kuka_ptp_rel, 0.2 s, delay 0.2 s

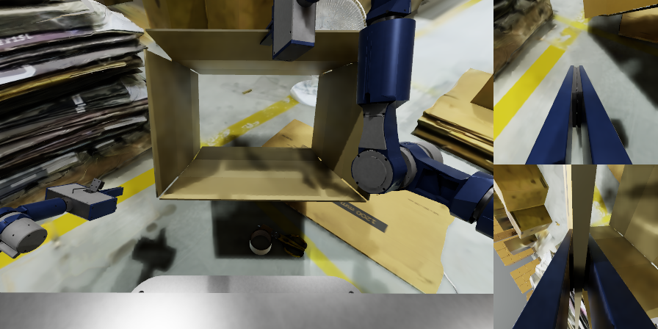R joints -22 118 95 -75 -12 94 95, 697 -46 705, 70 28 -66, -69 1 -73, 4. L joints -76 -52 105 -117 -23 44 -11, 559 422 282, 70 -25 -67, -34 -94 -1, 0. Torso joints 11. Base. Camera 117 1 924, 66 0 -75, 0 -100 0

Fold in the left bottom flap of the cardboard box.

R: GRIP(0.0)
SET_base({forward -9.4, left -5.2, turn_left 0.00})
